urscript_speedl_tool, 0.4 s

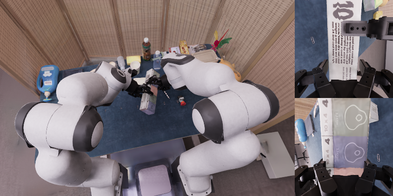R 12 917 550, -70 71 10, 70 70 -11, 62. L -19 908 483, 70 71 -11, 70 -71 -9, 64. Camera 1101, -2 89 46, 100 2 0

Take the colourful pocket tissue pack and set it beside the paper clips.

speedl(in_tool([-0.001, 0.001, -0.001, 0.00, 0.00, 0.00]), a=5) # right
rq_move(187) # right
speedl(in_tool([0.002, 0.002, -0.001, 0.00, 0.00, -0.01]), a=5) # left
rq_move(239) # left
